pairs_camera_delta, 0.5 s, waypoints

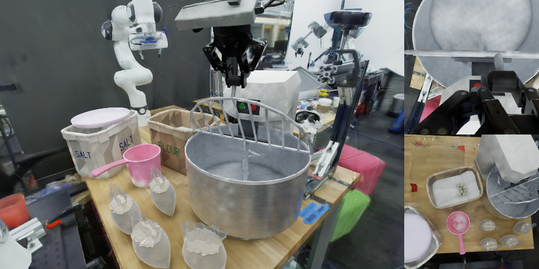R 82 -125 472, 20 75 63, -87 -17 47, 31. Camera 508, -4 -91 -40

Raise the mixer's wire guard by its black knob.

position x=+42 y=-47 z=+56 rotation rx=-0.3 ry=+1.3 rz=+0.8 grip=-31
